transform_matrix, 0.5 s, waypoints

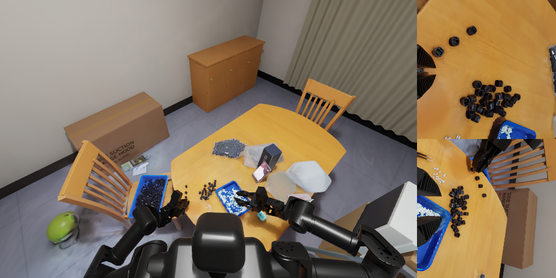R 343 -129 174, 46 76 -47, 86 -52 0, 26. L 368 172 33, 59 -39 -71, -54 -84 1, 8. Camera -62 22 1109, 67 1 -75, 0 -100 -1
right matrix: 0.242 0.856 0.456 0.343 0.403 -0.516 0.756 -0.129 0.882 0.001 -0.471 0.174; gripper: 0.026
left matrix: 0.596 -0.545 0.590 0.368 -0.382 -0.838 -0.388 0.172 0.706 0.006 -0.708 0.033; gripper: 0.008

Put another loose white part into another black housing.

right matrix: 0.242 0.857 0.455 0.343 0.404 -0.516 0.756 -0.129 0.882 0.001 -0.470 0.174; gripper: 0.027
left matrix: 0.302 -0.903 0.304 0.360 -0.639 -0.429 -0.639 0.121 0.708 -0.001 -0.707 0.046; gripper: 0.009
